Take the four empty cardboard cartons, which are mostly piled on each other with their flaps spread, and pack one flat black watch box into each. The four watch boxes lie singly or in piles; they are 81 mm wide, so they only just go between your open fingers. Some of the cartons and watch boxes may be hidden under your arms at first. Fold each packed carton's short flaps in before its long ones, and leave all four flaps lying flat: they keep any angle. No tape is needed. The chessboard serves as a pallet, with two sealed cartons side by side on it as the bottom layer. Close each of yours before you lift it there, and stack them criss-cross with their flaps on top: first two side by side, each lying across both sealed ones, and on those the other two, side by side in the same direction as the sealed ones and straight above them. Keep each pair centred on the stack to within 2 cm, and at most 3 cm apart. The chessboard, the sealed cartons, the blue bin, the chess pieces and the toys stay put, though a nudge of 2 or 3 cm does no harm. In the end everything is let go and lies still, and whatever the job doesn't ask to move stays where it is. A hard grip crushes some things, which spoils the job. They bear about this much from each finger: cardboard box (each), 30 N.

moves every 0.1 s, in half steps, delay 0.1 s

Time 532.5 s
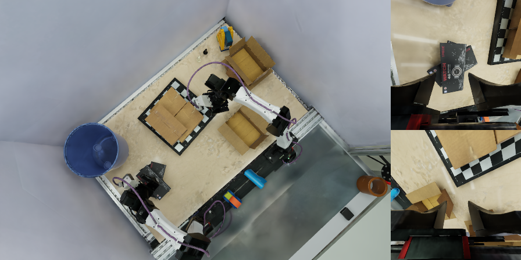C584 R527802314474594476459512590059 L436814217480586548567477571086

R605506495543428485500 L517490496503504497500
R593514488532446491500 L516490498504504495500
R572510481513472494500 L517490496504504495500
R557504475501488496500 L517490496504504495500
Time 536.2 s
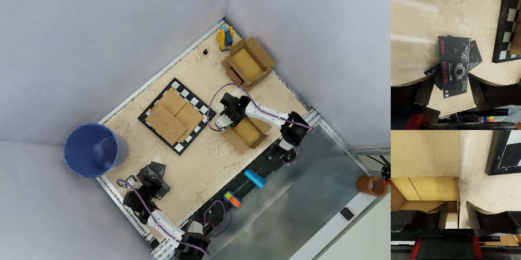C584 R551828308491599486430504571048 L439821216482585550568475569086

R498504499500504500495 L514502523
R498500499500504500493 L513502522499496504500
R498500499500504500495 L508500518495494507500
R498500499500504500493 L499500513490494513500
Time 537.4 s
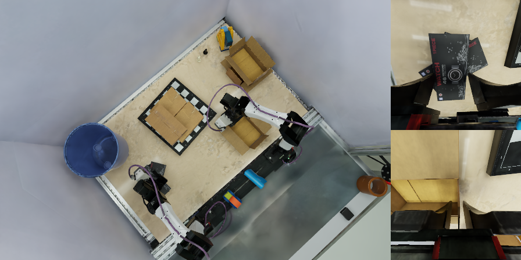C584 R551830308491599486432504573031 L443826219469589534570498571086

L509494516500502504500
L506494513
L504494512
R499498502502500501492 L506494513
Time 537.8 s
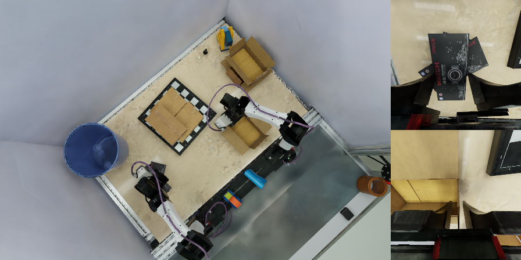C584 R551830308490599486432504573031 L443826220467589531571502570086

R499498502502500501492 L504494512
R501498503500500500484 L504494512
R502498501500500500485 L504494512
R502500501500500500487 L504494512
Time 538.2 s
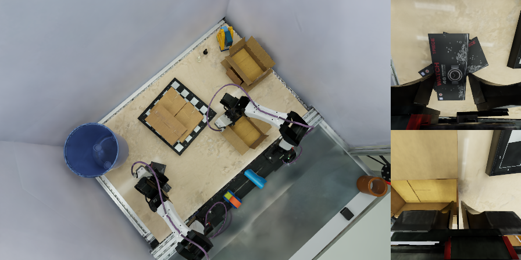C584 R551830308490599486432503573016 L443826220466589531571502570086

R500500500500500500491 L504494510
R500500500500500500494 L503494510
L502496505
L499496502
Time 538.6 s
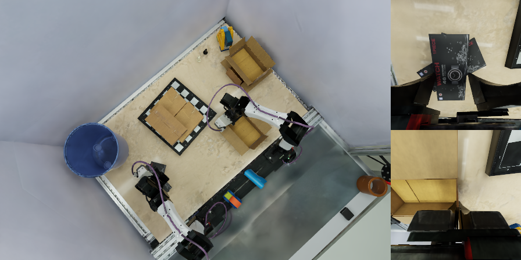C584 R551830308490599486432503573002 L444826221466588532571501570086

hold
hold
hold
hold
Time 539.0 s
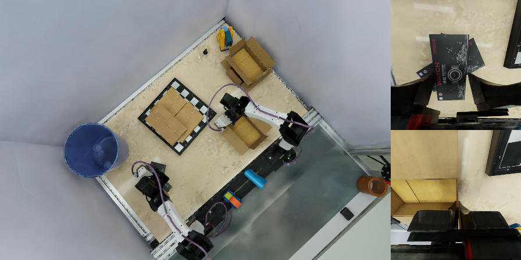C584 R551830308490599486432503573002 L444825221467588533571501570086

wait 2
R503498497
R506496496499500497499
R509486493498500495499 L498500499499500502492
R514476493496500494499 L498500499499500502492
R514458493496500494499 L501500496498500499484
R511440494 L506500491497500497488
R503428497 L510488487493502495492
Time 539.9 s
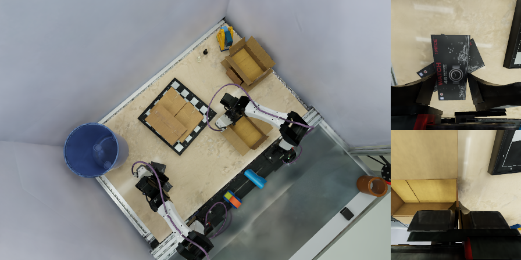C584 R552828308492599485432506573002 L444825221466588533571501570080

R500422500501500503499 L514476482492502493492
R497444503503500503499 L501448487497502497492
R497468503504500506499 L481424494501500503490
R498484499 L476432501504500506490
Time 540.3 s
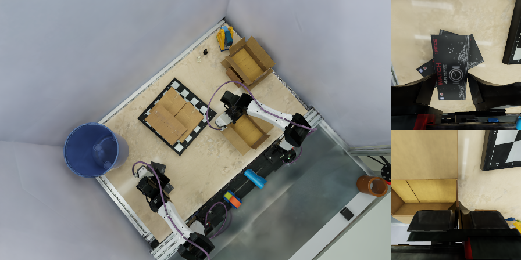C584 R550820309491599486432504573002 L446822220469589532572500569080

R500488500 L479454498
R500488500 L493482491
R500488500 L498496488494498498490
R500488500 L495494491
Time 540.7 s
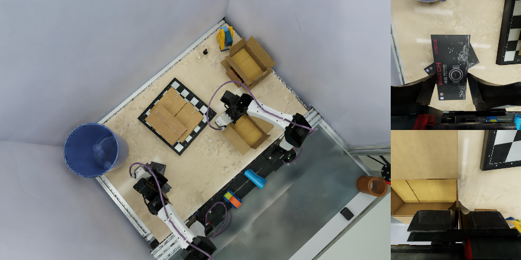C584 R550820309490599486432504573002 L444816221466588535572500569080

R500488500 L491492494
R500488500 L491492496
R500492500 L490492498
R500496500 L494498498
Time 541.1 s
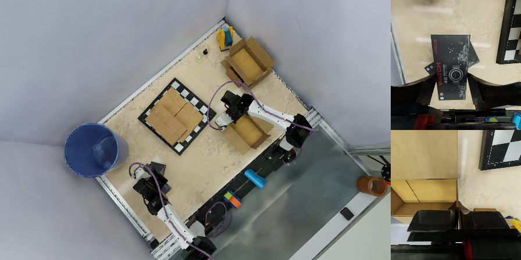C584 R550819309489599487432502573002 L444815221467588534572500570080

L499502497
L499504497
hold
hold
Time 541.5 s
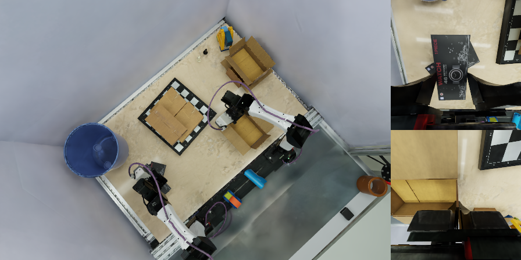C584 R550818309489599487432502573002 L443815220467588534572500570080

hold
hold
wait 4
R461500463500510500499
R423500424502520501499
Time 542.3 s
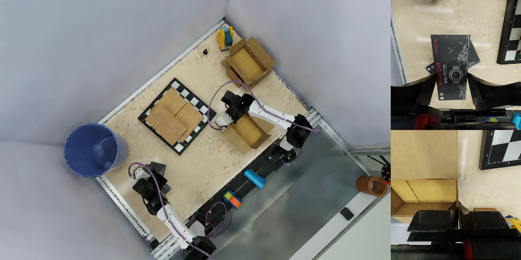C584 R550818309489599487432502573002 L443815220467588533572500570080

R394500389503518499499
R387508369499514497499
R386518377500512500499
R384522387500510504499
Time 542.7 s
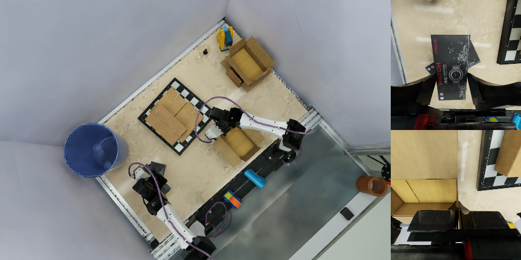C584 R536817291489599487433502574002 L443815220467588533571500570080

R403544409502506505499
R422564426500504506499
R457568463501502503499
R477562488
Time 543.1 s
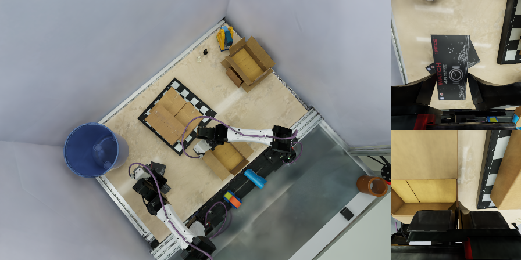C584 R523822275489599487432502573002 L443815220467588533571500570080

R491552501
R499548502500502500499
R504542501
R502534501501500498499
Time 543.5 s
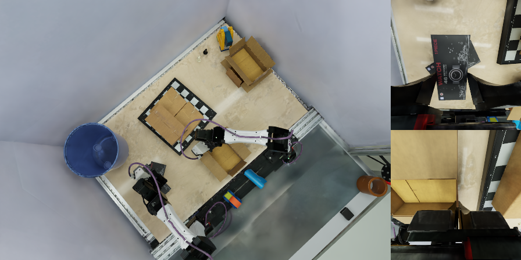C584 R521826275489598487432502573002 L443815220467588533571500570080

R506530500
R506526500
R517522500499500491533 L503502493498494499490
R527516498499500487533 L505506483494486498490
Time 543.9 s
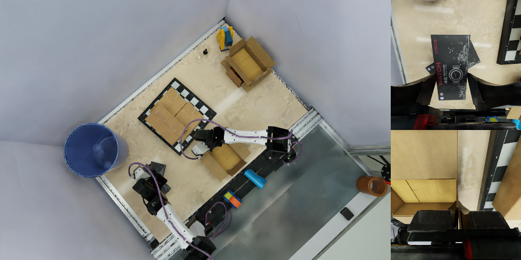C584 R521827275489598487432502573004 L443815220467588533571501570080

R538476498499498482540 L554496500496480500490
R544434498497496480516 L604486520499476504490
R540396507494500489511 L648470544505480509490
R540376514490504498500 L670460555513486512490
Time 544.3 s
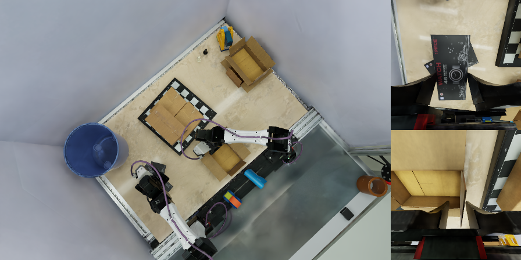C584 R525823274495599486432507573047 L449813223462587531568503573080

R557392525479532515500 L660464547512484513490
R566410535469556529500 L652476539509480514490
R597440517458582530492 L649482536507482514490
R613466491450594527492 L644472543510484517490
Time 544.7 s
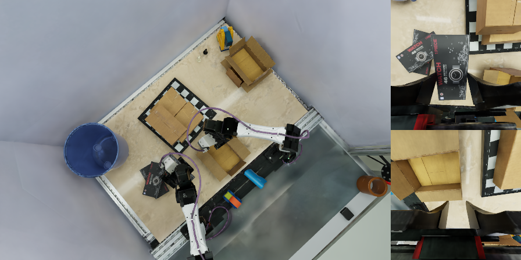C584 R533806280485597481444508583047 L478807236459582540572502570080

R624484464446594522484 L639464547513484520490
R627490452446592522484 L639464547513486520490
R618494457452580517484 L637466544513490522490
R611498460460570514484 L636466542510492523490
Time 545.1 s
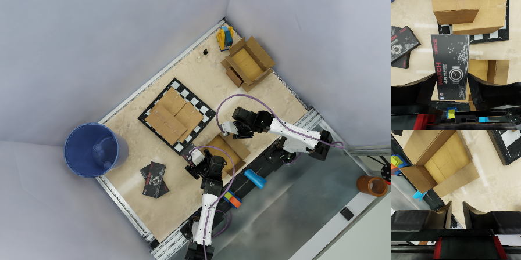C584 R556802278465590473487524596027 L505802247456577547574501567080

R577502475477540510485 L621470536507494520490
R557510482488516504487 L608472530504496517490
R523510492496502500490 L571480517502496512490
R503514499496500500493 L545484511501498509490
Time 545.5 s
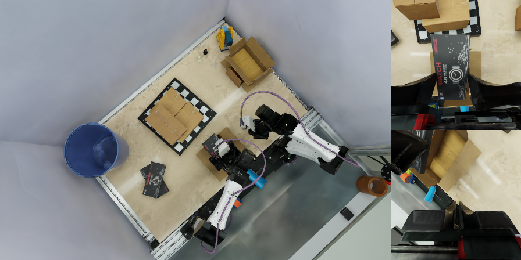C584 R569800276453585476508531595006 L530798258456573552576499565080

R496514500 L510492496500498511490
R494514500 L494494487497498512490
R494514500 L486498481497496514490
R494514500 L486498481497496514490
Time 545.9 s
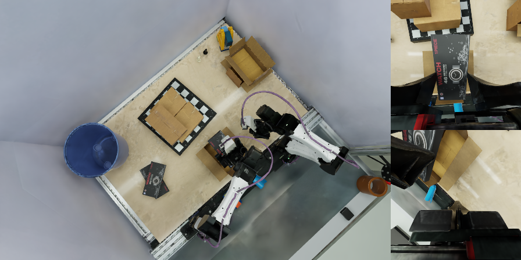C584 R570800276453585476509531595000 L535797260457573553576498565080

R494514500 L487498484497496512490
R494514500 L487498484499498513490
R493512501 L488496487500498511490
R492508503 L491498490499500508490
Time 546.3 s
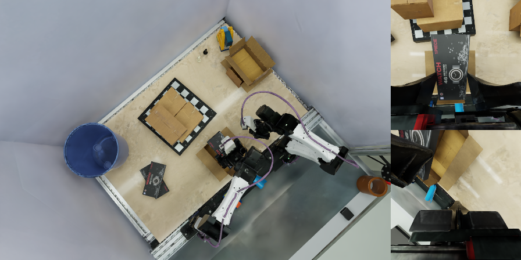C584 R570801276454585475509532594000 L534797259455572552576500565080

R492502503 L492500493
R495500502 L495500496
hold
hold
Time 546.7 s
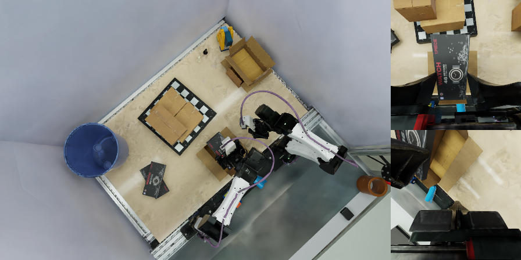C584 R569802276453584475508533594000 L533797259452571552576503566080

hold
hold
L510528502506498496490
L520556504509498493490
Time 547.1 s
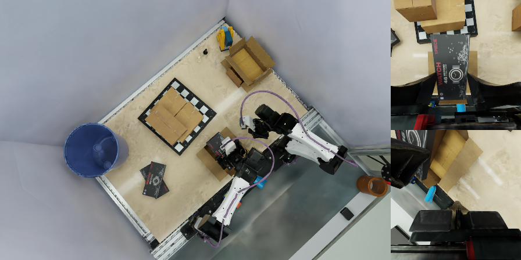C584 R569802276452584475508533594000 L533797258452571552575503566080

L521564496507498494490
L523552492506498496490
L527536496505500493490
L528540494501502492490
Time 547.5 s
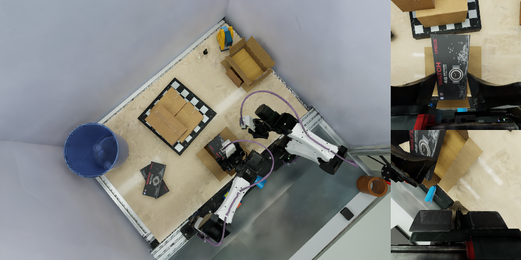C584 R569802276452584475508533594000 L535805256452571552575503566080

L521554496494504489490
L515564500488504487490
L514570501485504483490
L514572501481506482490
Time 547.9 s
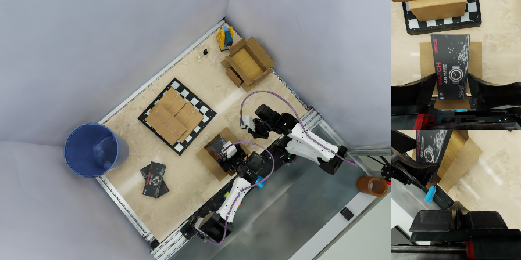C584 R569802276452584475508533594000 L537810255454572552576502565080

L510570502478504478490
L505568504475504477490
L504568506475504475490
L503568508475504475490
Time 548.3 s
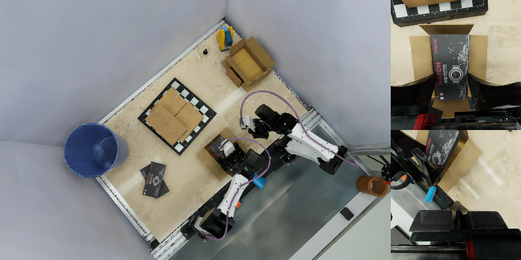C584 R569802276452584475508533594000 L537818255459579546576501565080

L502572505482502480490
L502574505488500487490
L503560499490502492490
L501542496491502494490
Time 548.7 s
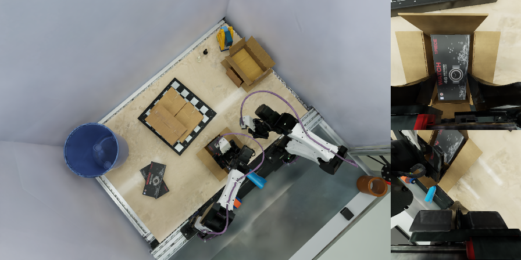C584 R569802276452584475508533594000 L536826256463584540576502565080

L501524498494502493490
L499514497494502493490
L500514496494502493514
L500514496494502493505
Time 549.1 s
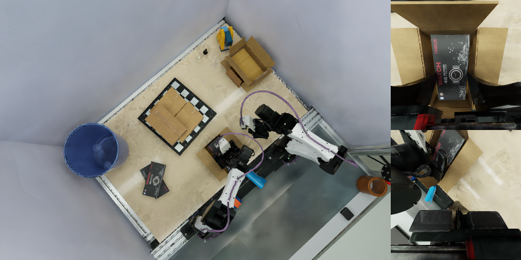C584 R569802276452584475508533594000 L536829256463584540576503565080

L500514496494500493505
L500514496494500493500
L500514496494500493500
L501512496494500493500
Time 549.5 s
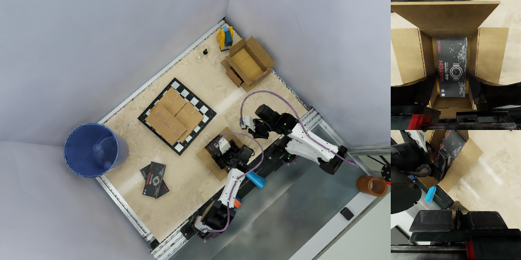C584 R569802276453584474508533594000 L536829256463584539576503565085

L498508488493502497500
L494502483488502502500
R495502507503510499500 L486466471484502507500
R490504513503518499500 L480430460481502510500
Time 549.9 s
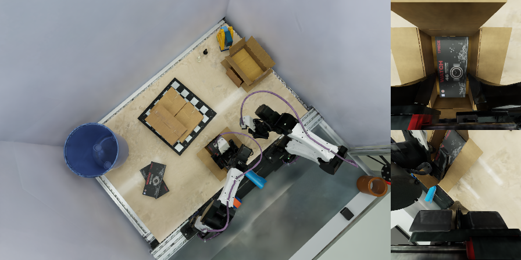C584 R569802276453584475508533594000 L536830256465585538576502565085

R484506481500538506500 L494382476486508503492
R476504447499554514500 L509342499496514494492
R477504424499554519500 L506334554522528477484
R474494425500550522500 L493346592543540463484
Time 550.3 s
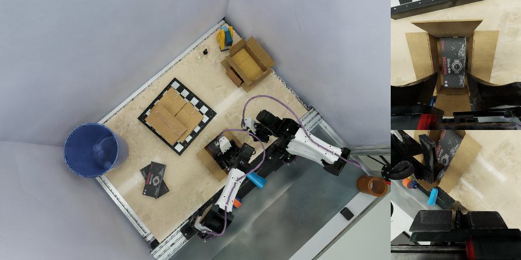C584 R570804270449584480519533592000 L537816255467587536578504562076

R470496447498550521500 L456394605550546462484
R468498457497550518500 L442430619554550461484
R465498464497548518500 L429468618553550465484
R460492465497546523500 L424484620554548468484
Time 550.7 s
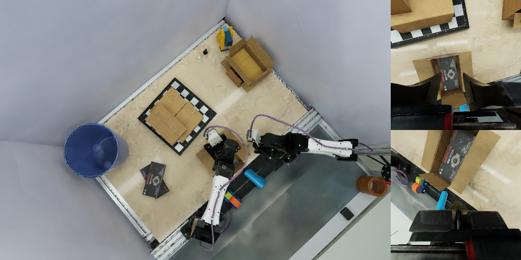C584 R571805257441579486527536590000 L526803268488583555584479550053

R451488465497548525500 L441504593546538471484
R447486461495548528500 L463516567539528477484
R436484449489548532500 L497522535527520485484
R429486435486546535500 L511526515515514489484
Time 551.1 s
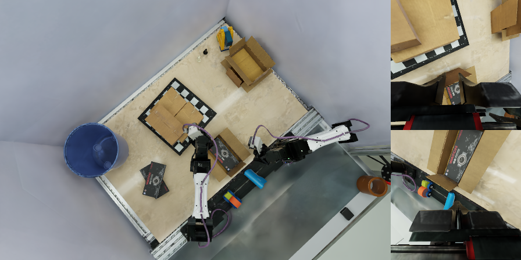C584 R569806248435576491533539586000 L510809277503575566584462538030

R423498433487542532500 L515510510509508493484
R419506433489536528500 L508498512506504496486
R436510455494528519500 L503492514507502499489
R458510470499516513500 L503492514507502499492
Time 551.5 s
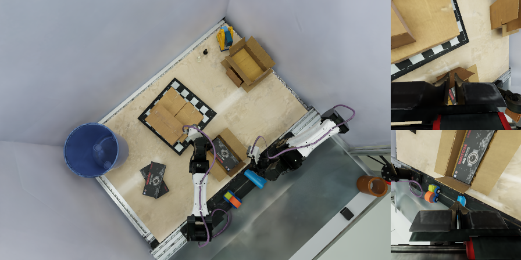C584 R563810237431573497540542582000 L511813276508574567585459535007

R473496483499510513500 L503492514505502498495
R478486489497506514500 L503492514
R478486496499506513500 L504492512
R480488496500506511500 L506492513504502500500
